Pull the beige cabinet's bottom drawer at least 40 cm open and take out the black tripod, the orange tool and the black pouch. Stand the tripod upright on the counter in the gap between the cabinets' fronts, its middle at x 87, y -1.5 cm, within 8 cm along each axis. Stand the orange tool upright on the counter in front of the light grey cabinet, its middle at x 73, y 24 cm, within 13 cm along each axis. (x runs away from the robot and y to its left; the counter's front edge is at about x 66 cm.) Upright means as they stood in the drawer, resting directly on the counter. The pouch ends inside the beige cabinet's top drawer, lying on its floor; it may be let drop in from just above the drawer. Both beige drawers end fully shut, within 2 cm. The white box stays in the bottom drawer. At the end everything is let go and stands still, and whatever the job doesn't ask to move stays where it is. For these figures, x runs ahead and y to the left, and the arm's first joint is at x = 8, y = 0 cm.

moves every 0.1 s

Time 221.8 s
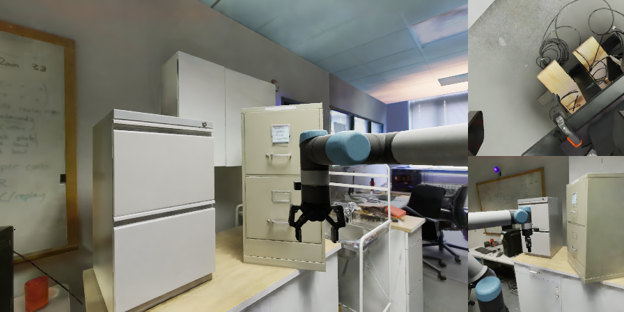C500 R556561395501600498599499489085

R501500508503495498500
R501500517507490497500
R502500531512481493490
R503501539515476492490
R504502547518471489483
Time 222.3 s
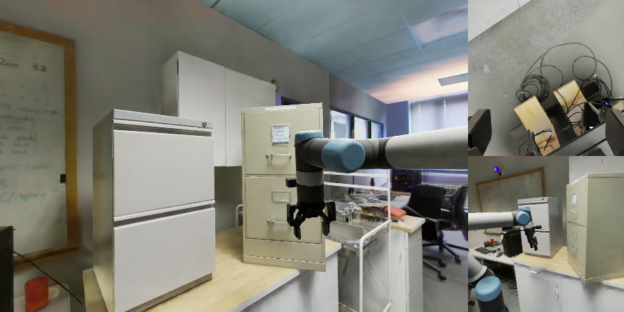C500 R557560407508598516599490512075

R504503549519469488492
R503503551520468487485
R503502551520468487492
R503502551520468487485
R503502551520468487491
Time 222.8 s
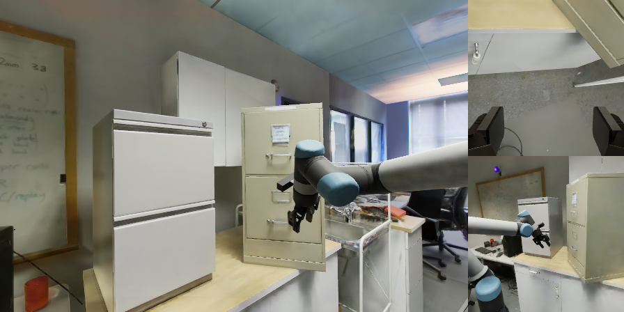C500 R558559432508585552577461551055

R503503551520469486484
R502503551520469486491
R502503551520469486485
R501503550520469486492
R501503546519472487484
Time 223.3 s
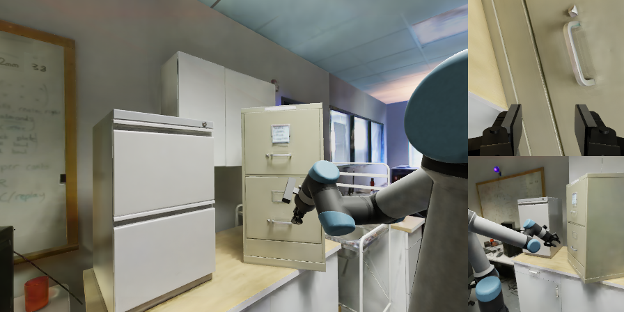C500 R558559456491562578536429560036

R501503541517475488491
R501503530513481491491
R501504522509486493500
R500503511504493497500
R501504504501497499500
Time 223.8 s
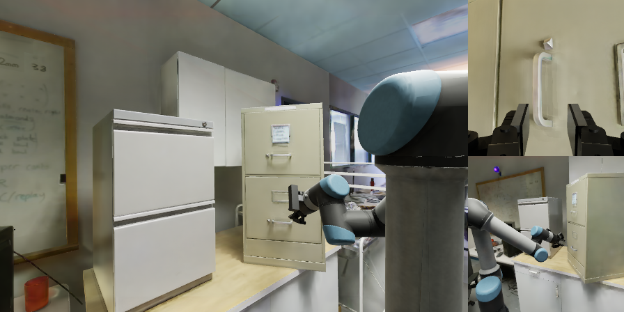C500 R558559468478549584513416553027

R500502499
R501502499
R500502500
R500502500
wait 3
R499509508
R498516516
R495528531500501500500
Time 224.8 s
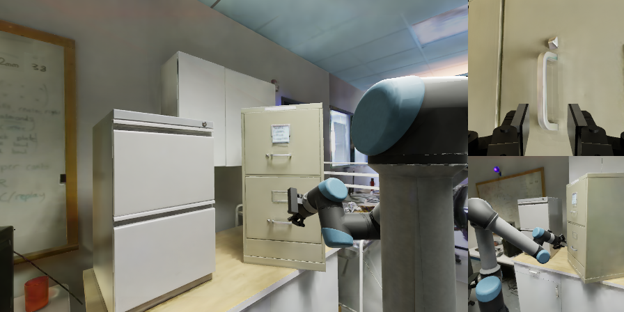C500 R558563472478550584513416553027

R493533539500502500500
R492532542
R492525537
R493517529
R494513523
